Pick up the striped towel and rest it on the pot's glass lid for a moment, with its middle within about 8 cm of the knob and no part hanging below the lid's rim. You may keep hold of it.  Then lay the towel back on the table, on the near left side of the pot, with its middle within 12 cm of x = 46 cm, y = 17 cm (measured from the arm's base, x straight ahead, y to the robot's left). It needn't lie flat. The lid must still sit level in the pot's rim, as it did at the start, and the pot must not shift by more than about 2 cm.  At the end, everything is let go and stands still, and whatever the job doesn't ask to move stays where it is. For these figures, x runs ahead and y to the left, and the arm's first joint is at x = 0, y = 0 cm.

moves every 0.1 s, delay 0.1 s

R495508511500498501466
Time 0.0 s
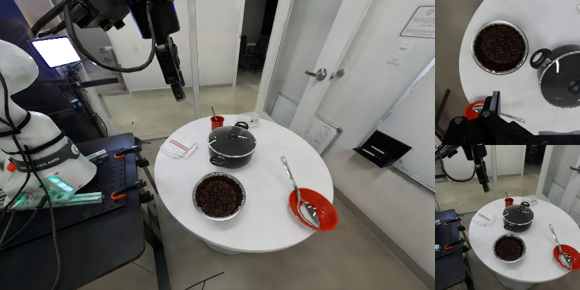C540 R481537338519598503482500598084e352447320

R489517522499495501466
R484524532499493501469
R483527538499492501478
R482528540500492501487
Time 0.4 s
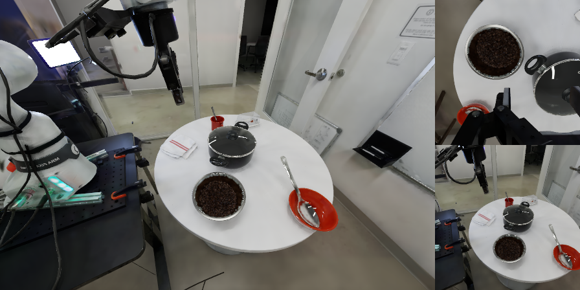C540 R478541343517599503477501597059e352447320

R487521532500495501500
R487521531500495501500
R487522533500495501500
R485525537500494501500
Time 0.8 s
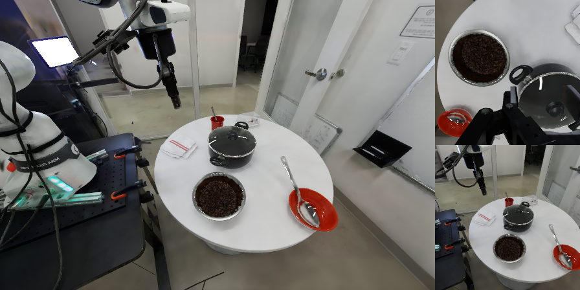C540 R473548353515599503469502595050e354447320

R488521531501495501500
R487522532501495501500
R487523533501495501500
R485526537500494501500
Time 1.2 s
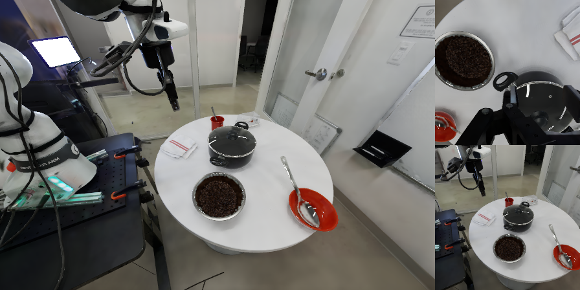C540 R468555362513599503462502593050e356446320

R488521531500495501500
R487522532500495501500
R487524533500495501500
R484527537500494502500
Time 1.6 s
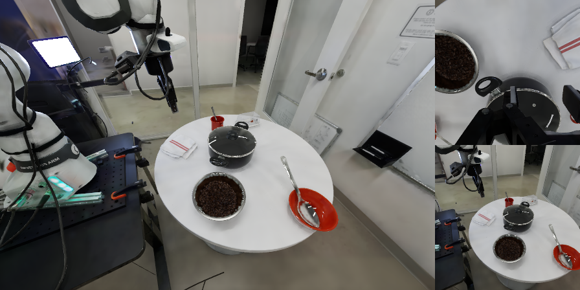C540 R464562370512599503455503590050e361445321

R487522531500495502500
R487523532500495502500
R487524534500495501500
R485527538500494502500
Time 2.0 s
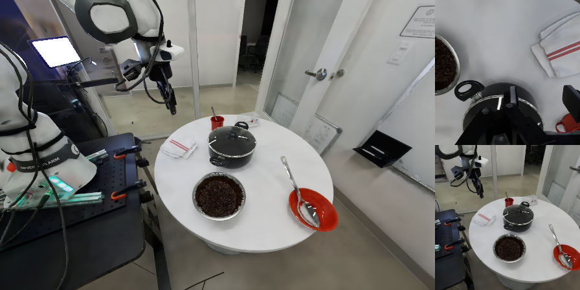C540 R460569379510599503449503586050e366443324

R487523532500496502500
R487525532500496502500
R488526533500495502500
R487529538500494502500
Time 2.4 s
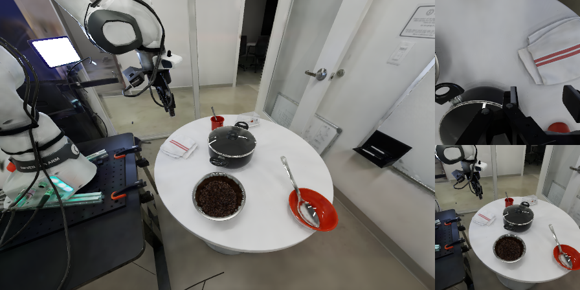C540 R455575386509600502444503583050e372443328

R490524532501496502500
R490527533500495502500
R491529533500495502500
R489533536500494502500
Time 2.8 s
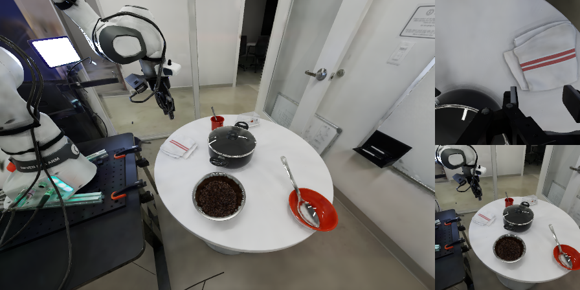C540 R450583395507600503438502578050e381443335

R492528530500495502500
R492531530499495502500
R493533530499494502500
R491537533499493502500
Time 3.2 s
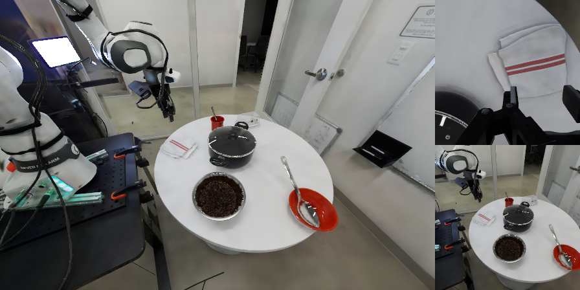C540 R447592403505600502433502574050e390444342

R493531528499495501500
R493535528499495502500
R493537528500494502500
R494540528500493502500
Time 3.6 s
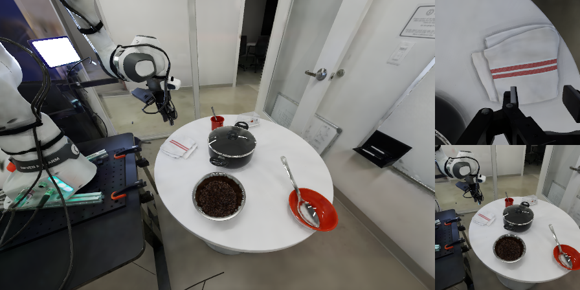C540 R443601409503600501428501569050e400448350

R496535523500495501500
R498533520499496501500
R500529517499496500500
R501525516500496500500
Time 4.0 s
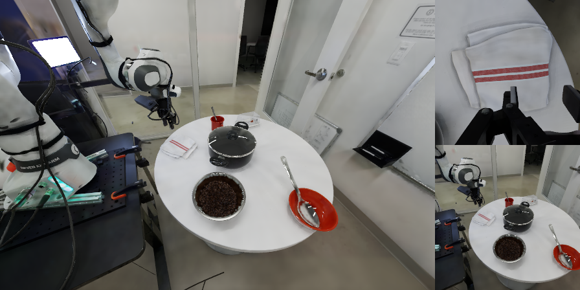C540 R440611415501600501423500564050e408453358

R502522514
R502519512500498500500
R503516510
R503513509500498499500
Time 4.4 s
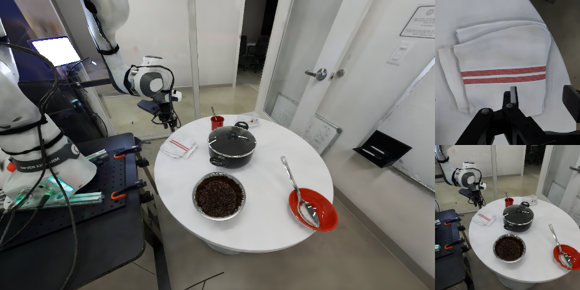C540 R439617417499600500421499562050e412458363

R503511509
R502510508
R502510508500499499500
R503508507
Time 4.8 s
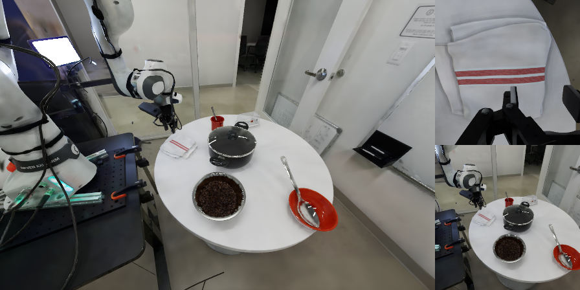C540 R439620419499600500420499560050e414460366

R504506506
R504504505
R504502504
R504501504
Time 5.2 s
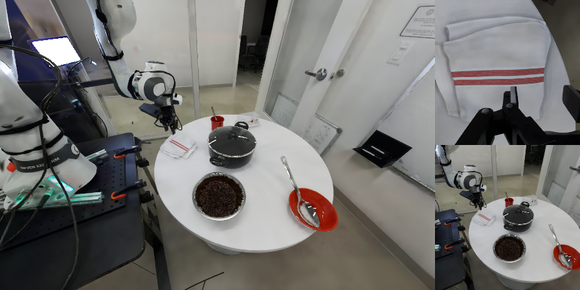C540 R438622419499600500420499559050e415461367

R504501504
R503501504
R502501503
hold
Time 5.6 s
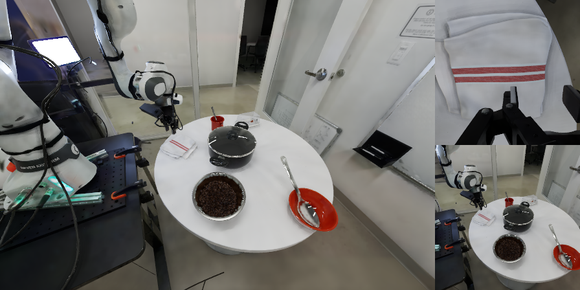C540 R439622420500600500420500560050e415461368

hold
hold
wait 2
R495513502500499500500
R492524504
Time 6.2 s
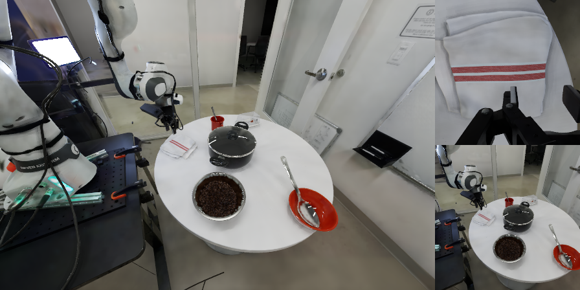C540 R440622421500600500420500560050e415462369

R490532506500498500500
R492527506
R496525505
R500521503500498500500
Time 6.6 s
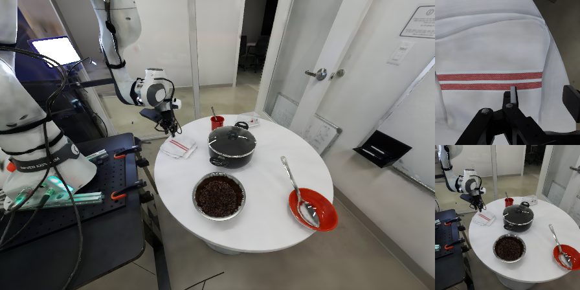C540 R437630422500600500419500558050e416467374

R502518502
R502516501
R502514501
R501512502
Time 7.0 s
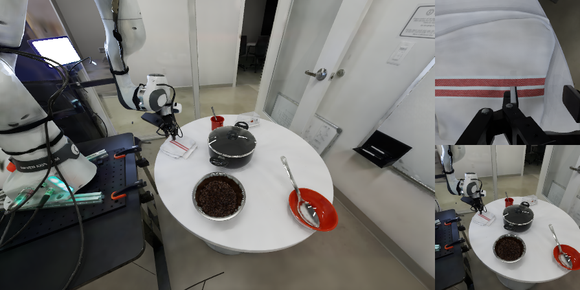C540 R437635422500600500418500557050e417471378

R501511502
R500511502
R500511502500499500500
R500508501500499500460
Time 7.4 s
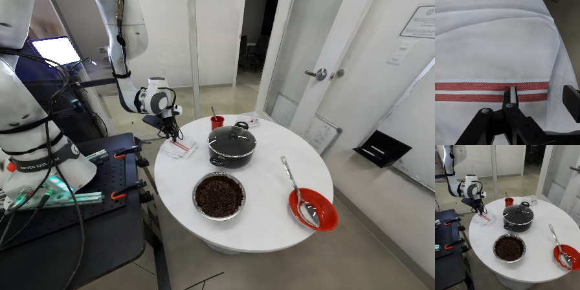C540 R437638422500600500418500557050e418474380

R500505501500499500460
R501502501500500500460
R498502501500500500461
R497503499499500501470
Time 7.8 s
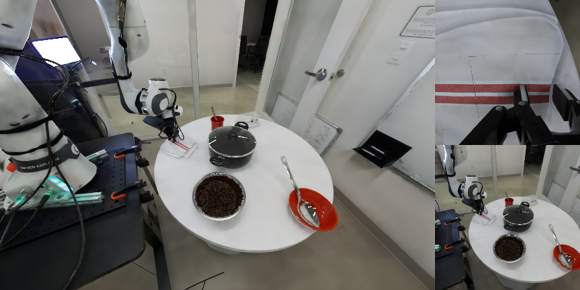C540 R437639422501600501417500556030e418475381

R498504497499500501479
R500504496499500501488
R500504496499500501491
R500503496499500501491
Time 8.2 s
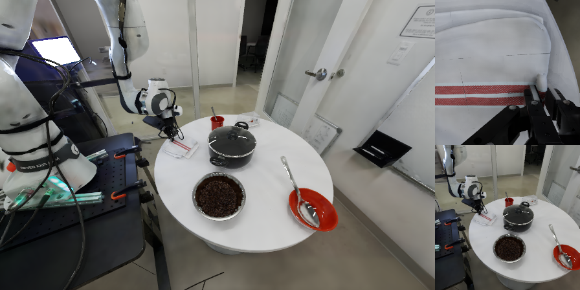C540 R437639423501600501417500556009e418475382

R500502497499500501491
R500501498
R499501498
hold
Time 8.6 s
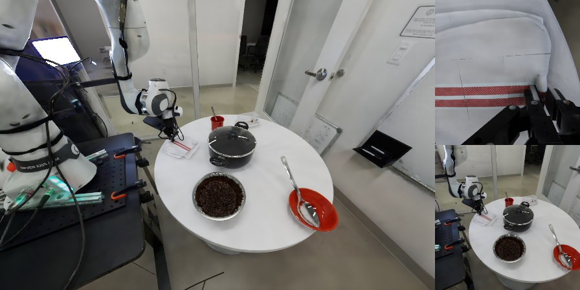C540 R437640422500600500418500557009e418475381

hold
hold
hold
hold
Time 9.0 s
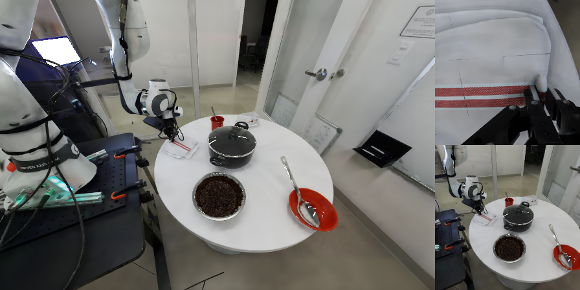C540 R437640422500600500418500557009e419475381

hold
R507491497
R515482495500498500491
R528467491500497500491
R540453488500496499491
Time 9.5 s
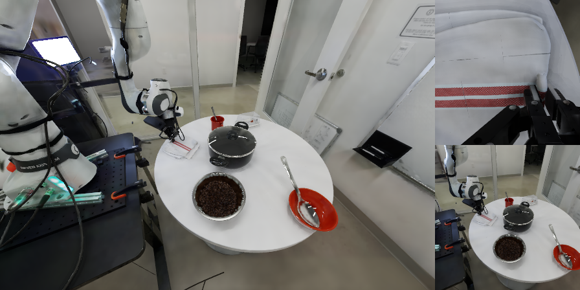C540 R438640422499600500417499556009e420475380

R549439486501496499491
R553430486501496498491
R553425485501495498491
R551424485501495498491
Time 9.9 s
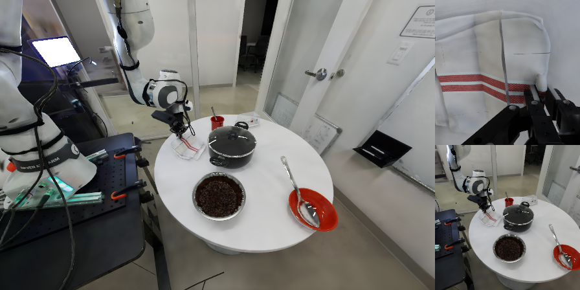C540 R453627417498600499415499552009e424467366

R548425486501495498491
R545426486501495498491
R541424487501495498491
R537422489501495498491
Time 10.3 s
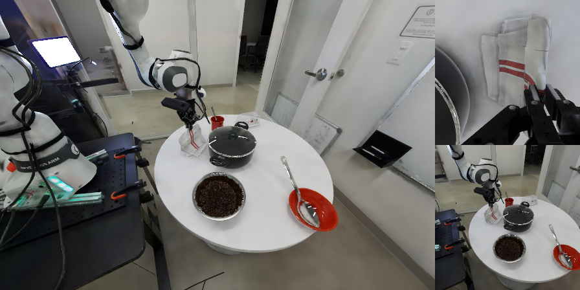C540 R467611413498600499413499549009e422459353

R531418491501495498491
R525415493501495498491
R529418492501495498491
R534422490501495498491
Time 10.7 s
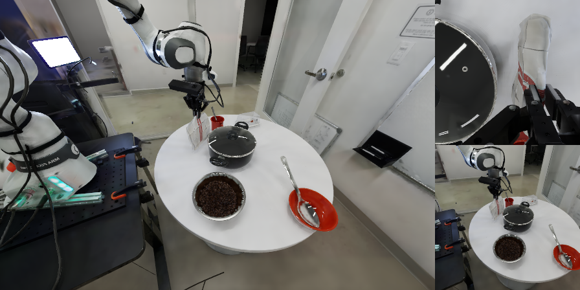C540 R480588409498600499410499544009e412452346

R539442489501496498491
R542460488502497499491
R544476489502497500491
R534486494
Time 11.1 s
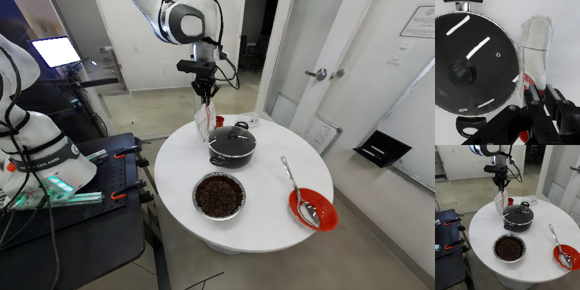C540 R490572405500600498408501540009e407449343

R536494496
R539498497502498500491
R545499495501497499491
R539498496501497499491
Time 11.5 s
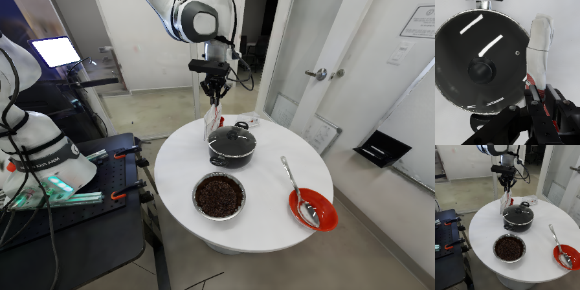C540 R501571400499600499408499538009e413451342

R541502495501497498491
R543505494500497498491
R547508493500497498491
R539505495500497498491
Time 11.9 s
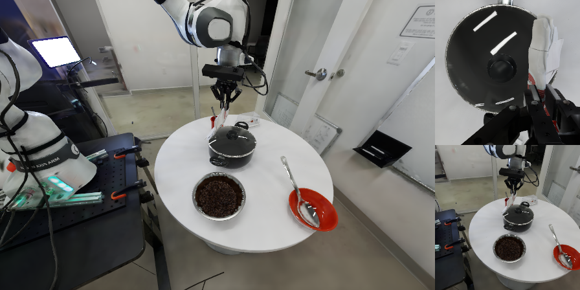C540 R512574397498600500407498536009e421456342

R539511496500497498491
R538516496500497498491
R539519496500497498491
R534515498500497498491
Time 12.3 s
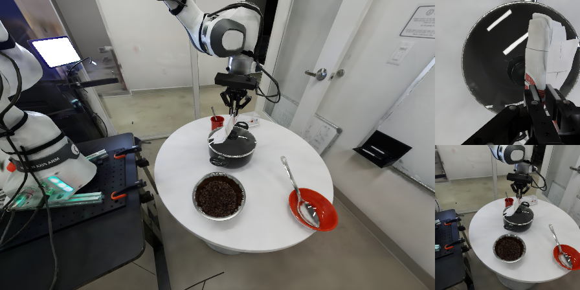C540 R522580394498600500406498534009e429461342

R532515499500497498491
R528512501500497497491
R525510502500498497491
R522508502500498497491
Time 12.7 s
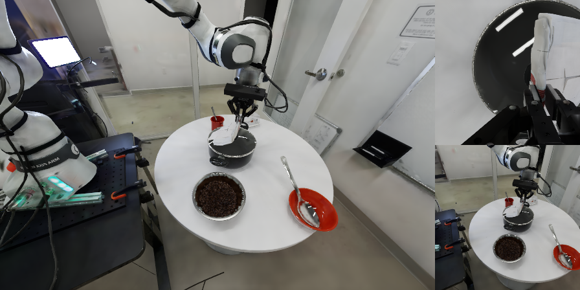C540 R528587392497600500405497532009e436467342

R520505503500498496491
R519503503500498496491
R518501503500498496491
R517500503500498496491
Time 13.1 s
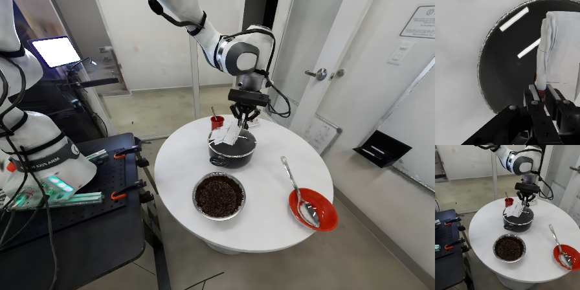C540 R531591391496600500405496531009e439471343

R516501503500498496491
R516501503500498496491
R514499504500499496491
R513496504500499496491
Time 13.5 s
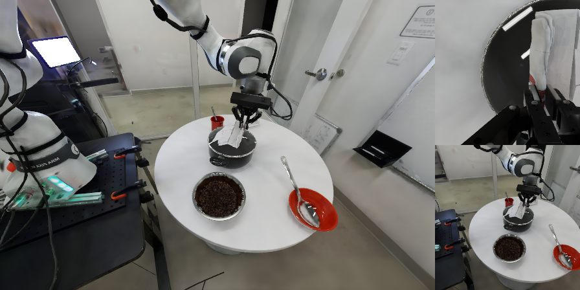C540 R533594390496600500405496530009e441473343

R512494505500499496491
R511492505500499495491
R510492504500499495491
R510491504500499496491
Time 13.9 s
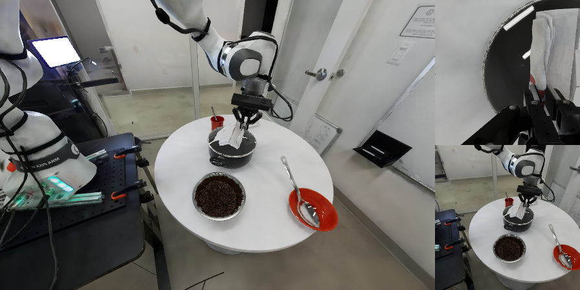C540 R534594390496600500405496530009e441474343

R509492504500499496491
R506494504500499497491
R503496503
R500498501
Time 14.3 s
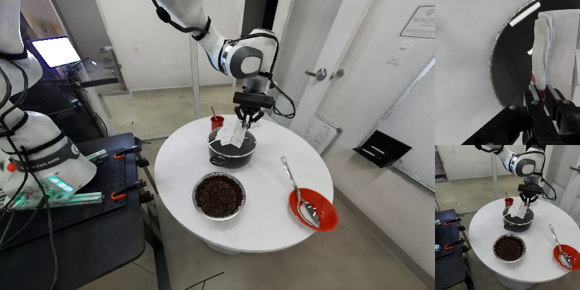C540 R536593391499600500404499530009e441474343

R499499499
R498499498
R498498498
R498499498
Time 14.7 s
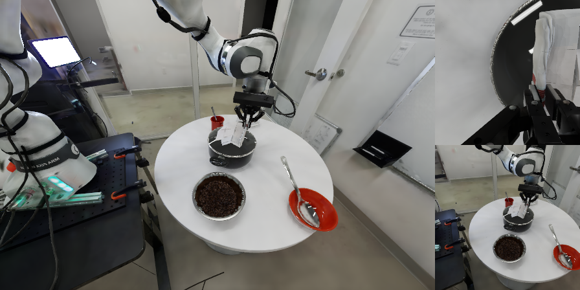C540 R537593392500600500404500529009e441474344

R497499499
R497500499
R497500499
R497500499
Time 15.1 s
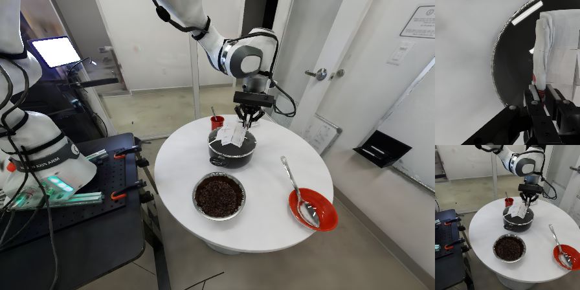C540 R537592392500600500404500529009e441473344

R497500499
hold
hold
hold
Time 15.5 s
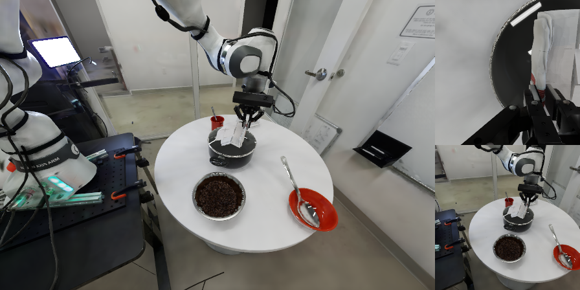C540 R536592392500600500404500529009e441473344

hold
hold
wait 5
R493489504
R485477506
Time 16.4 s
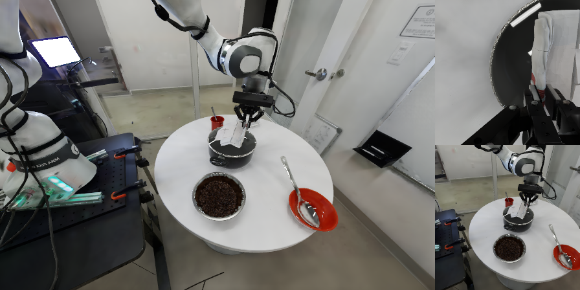C540 R536592391500600500404500529009e440472344

R473459510500501500491
R461445513
R449440515500503501491
R440439515499504502491
